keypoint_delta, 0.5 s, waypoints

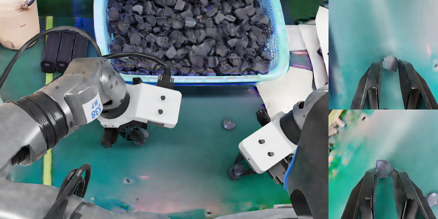R 252 682 179, -41 86 -29, -57 1 82, 16. L 91 683 224, 49 87 -10, -17 -2 -99, 18. Camera 718, 17 92 35, 98 -18 0

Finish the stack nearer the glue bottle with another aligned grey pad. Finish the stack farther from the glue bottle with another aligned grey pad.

R500500500498501503504501495 L500501499503499513499498488
